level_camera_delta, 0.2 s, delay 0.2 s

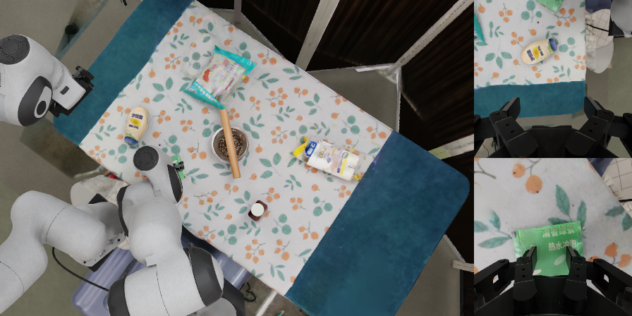R -240 1342 150, 0 100 0, -98 0 -20, 40. L -444 1049 322, 0 100 0, -64 0 -77, 85. Camera 1367, 0 99 15, 100 0 0

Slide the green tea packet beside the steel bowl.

R503465498500501500500 L500500500
